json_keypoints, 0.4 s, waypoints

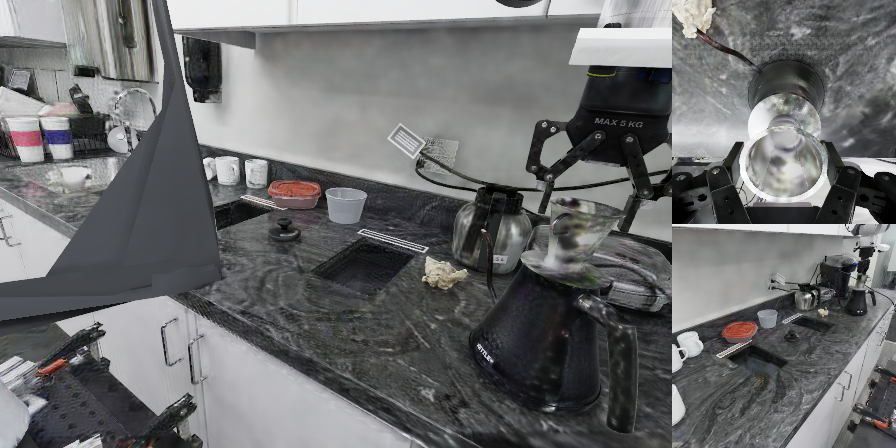R 466 -513 225, -2 2 -100, 1 -100 -2, 73. Camera 10 -465 335, 80 48 -36, 54 -84 7
{"arm": {"points": [467.4, -514.9, 344.7, 465.0, -466.3, 225.7, 466.1, -559.1, 223.9]}}

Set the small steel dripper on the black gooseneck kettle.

{"arm": {"points": [467.1, -512.7, 341.0, 466.8, -485.7, 221.1, 467.9, -538.6, 220.9]}}
